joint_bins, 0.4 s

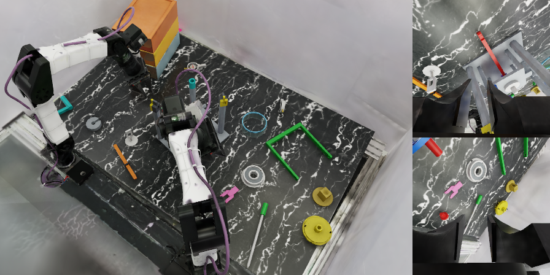R joints 52 86 81 -70 35 -4, 250 -153 220, 59 -19 -78, 58 -58 58, 37. L joints -7 95 78 -56 8 -64, 339 208 147, 28 -17 -94, 78 -53 33, 24. Camera -167 -423 1105, 42 31 -85, 60 -80 1

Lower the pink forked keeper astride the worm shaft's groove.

77 159 147 115 76 165 124 128 128 128 128 128 128 67
